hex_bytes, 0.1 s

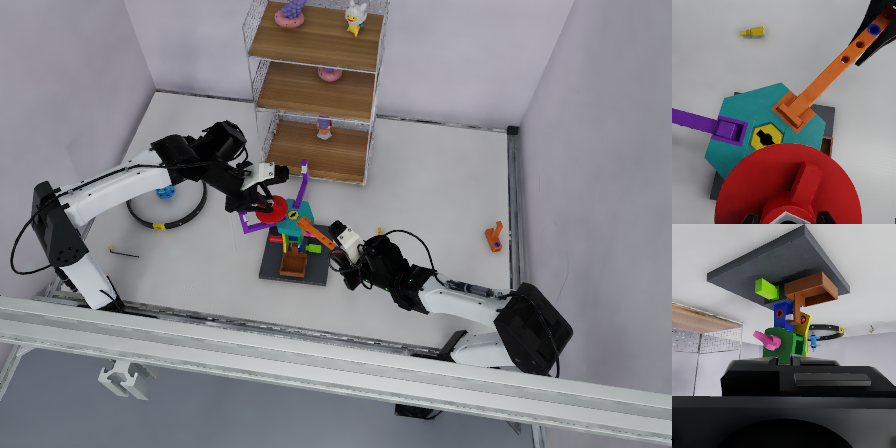R 6 1052 590, -66 48 58, -67 0 -75, 11. L -143 955 662, 64 77 2, 3 0 -100, 26. Camera 1202, 1 84 54, 100 -1 0

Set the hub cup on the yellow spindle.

812805800801811800FFF800800800800800800FFF
